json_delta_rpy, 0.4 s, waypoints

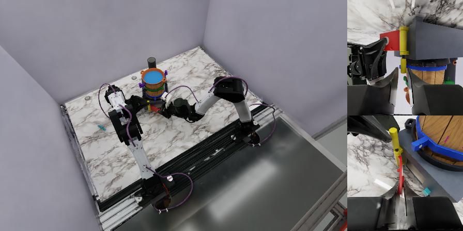R 369 61 49, 83 50 -26, 51 -86 0, 8. L 421 120 104, -3 -70 -71, 100 -3 -1, 20. Camera -183 311 940, 45 -29 -85, -54 -84 0

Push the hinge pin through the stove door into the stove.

{"right": {"position": {"x": 0.1, "y": 0.2, "z": -0.1}, "rotation": {"roll": -0.6, "pitch": 0.0, "yaw": -0.2}, "grip": 0.00}, "left": {"position": {"x": 0.0, "y": -2.9, "z": 6.7}, "rotation": {"roll": -1.5, "pitch": -0.6, "yaw": 0.2}, "grip": 0.23}}
